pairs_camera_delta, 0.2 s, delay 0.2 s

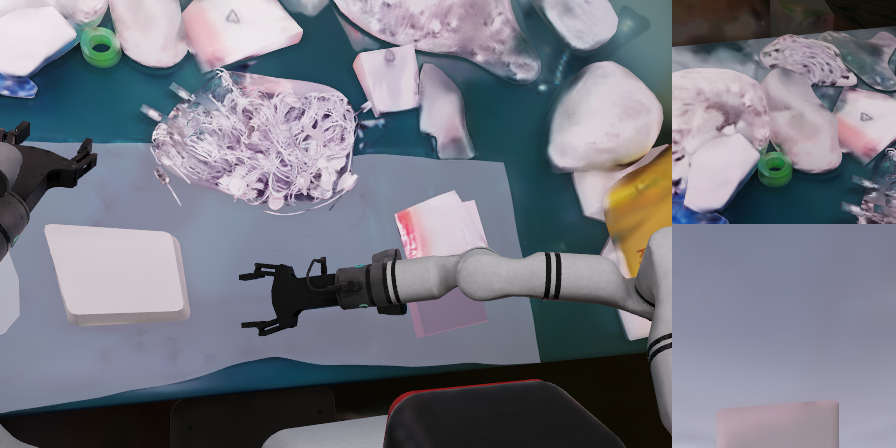R -120 110 747, -95 16 29, 9 97 -22, 63. L -331 -96 609, -4 -60 80, 94 25 23, 64. Camera 858, 29 -25 -92

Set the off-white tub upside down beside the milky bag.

R: position x=+0 y=+2 z=-1 rotation rx=-0.2 ry=+0.0 rz=-0.2 grip=+1
